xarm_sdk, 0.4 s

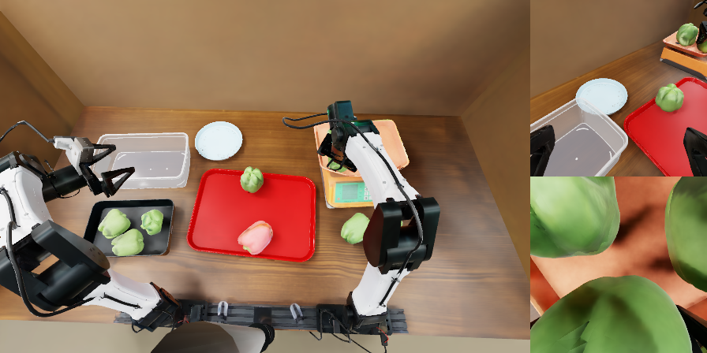R 446 -231 157, 35 -20 -92, -53 -85 -1, 72. L 338 369 289, 68 -67 -29, -70 -72 3, 93. Camera -4 -12 845, 48 2 -88, 3 -100 0
right.set_servo_cartesian([446.4, -230.8, 156.5, -179.3, -23.6, -32.2])
right.set_gripper_position(641)
left.set_servo_cartesian([337.6, 368.6, 289.0, 175.1, -73.1, -39.5])
left.set_gripper_position(826)

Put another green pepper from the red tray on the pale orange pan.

right.set_servo_cartesian([451.6, -239.1, 150.8, -180.5, -24.4, -33.8])
right.set_gripper_position(585)
left.set_servo_cartesian([337.6, 368.7, 289.0, 174.9, -73.1, -39.3])
left.set_gripper_position(835)
